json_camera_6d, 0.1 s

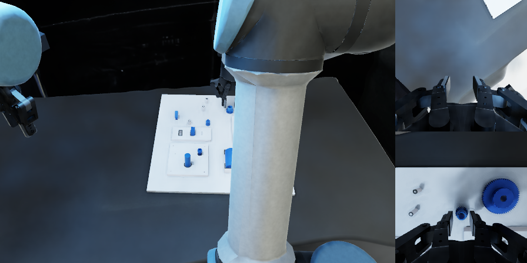R 103 -93 1008, -1 68 73, 100 3 -1, 27. L -318 -17 578, -3 68 73, 82 43 -37, 36. Camera 723, 0 -68 -73
{"right": {"position": [0.103, -0.093, 1.008], "rotation": [0.028, -0.734, 0.678, 1.000, 0.025, -0.015], "gripper": 0.027}, "left": {"position": [-0.318, -0.017, 0.578], "rotation": [0.565, -0.594, 0.573, 0.825, 0.428, -0.370], "gripper": 0.036}}

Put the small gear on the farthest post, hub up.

{"right": {"position": [0.104, -0.085, 1.015], "rotation": [0.028, -0.731, 0.682, 1.000, 0.025, -0.015], "gripper": 0.027}, "left": {"position": [-0.318, -0.017, 0.578], "rotation": [0.565, -0.594, 0.573, 0.825, 0.428, -0.370], "gripper": 0.036}}
